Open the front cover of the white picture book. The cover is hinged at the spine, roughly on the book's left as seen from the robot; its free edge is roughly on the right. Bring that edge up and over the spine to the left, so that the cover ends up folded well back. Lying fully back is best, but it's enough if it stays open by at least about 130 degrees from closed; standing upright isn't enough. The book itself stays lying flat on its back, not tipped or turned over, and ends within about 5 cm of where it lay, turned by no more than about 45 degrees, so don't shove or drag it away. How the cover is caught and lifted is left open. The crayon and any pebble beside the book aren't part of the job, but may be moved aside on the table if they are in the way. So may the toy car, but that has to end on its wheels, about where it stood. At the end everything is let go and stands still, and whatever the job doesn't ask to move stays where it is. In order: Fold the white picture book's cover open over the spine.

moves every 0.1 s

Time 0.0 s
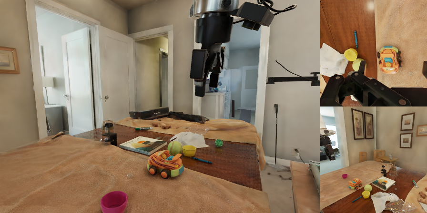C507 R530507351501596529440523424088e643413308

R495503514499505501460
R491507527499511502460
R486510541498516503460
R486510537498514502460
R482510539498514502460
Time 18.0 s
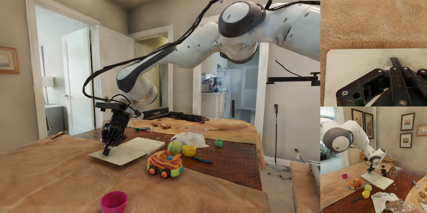C507 R446565394470582451415501553000e566460385

hold
hold
hold
R505478506500500500540
R508456511500500500540
R511436516500500500540
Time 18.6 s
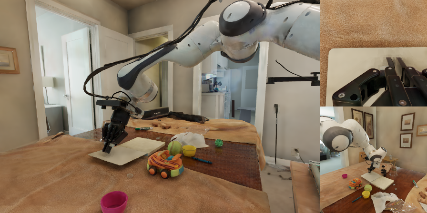C507 R446560396470582451415501553016e567458385

R514422517500500500540
R516418517500500500540
R517420515501500500540
R514446508501500499540
R510471502500500499540
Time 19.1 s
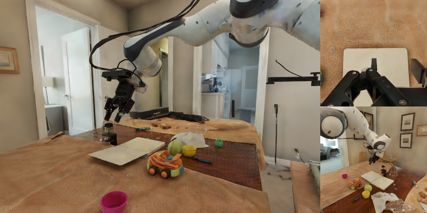C507 R450533403470582451415500553061e573446383

R506492496500500499531
R503503495500500499522
R503505495500500500513
R502505496
R501503497
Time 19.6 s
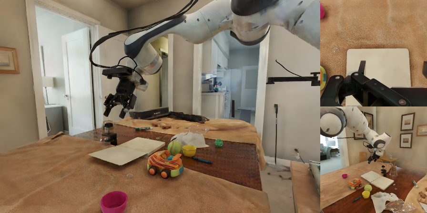C507 R451532402471582451415501552088e574445383

R500501498
hold
hold
hold
R501499501
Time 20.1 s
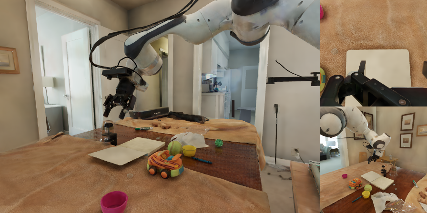C507 R451533402470582451415500553088e574445383

R502499501
R502499500
R501499500
hold
hold
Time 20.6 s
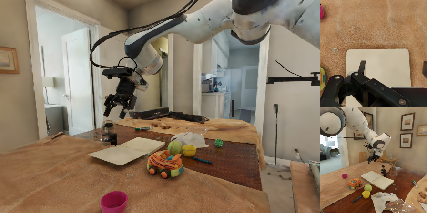C507 R451532402470582451415500553088e575444383

hold
hold
hold
hold
hold
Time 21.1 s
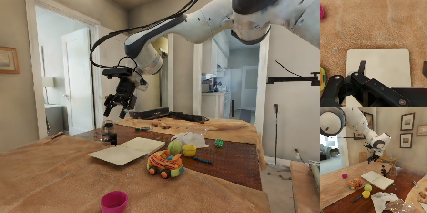C507 R451532402470582451415500553088e575444383

hold
hold
hold
hold
hold
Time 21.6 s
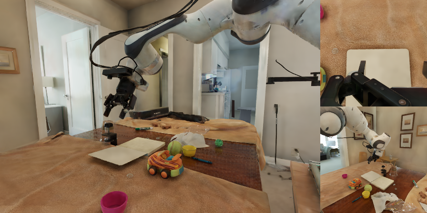C507 R451532402470582451415500553088e575444383

hold
hold
hold
hold
hold
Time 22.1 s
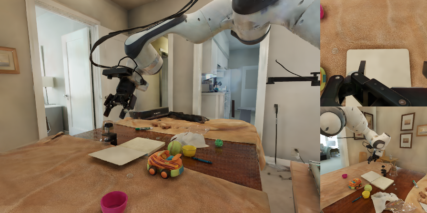C507 R451532402470582451415500553088e575444383

done
